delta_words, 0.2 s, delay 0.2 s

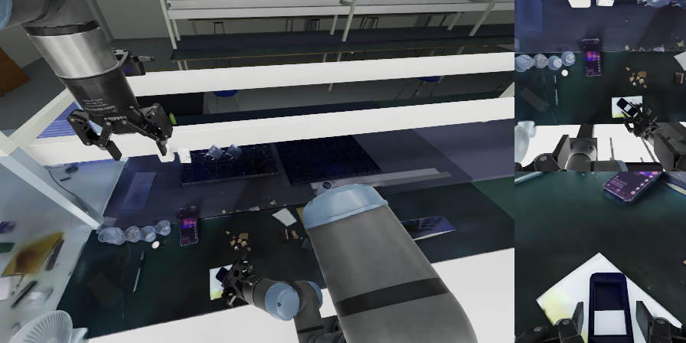R -104 791 179, -56 75 34, 51 0 86, 59. L -239 268 289, 0 100 -1, 99 0 15, 88. Camera 786, 0 74 67, 100 0 0

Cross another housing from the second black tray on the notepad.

R up 11 tipaway 0 close 1 L right 0 tipaway 0
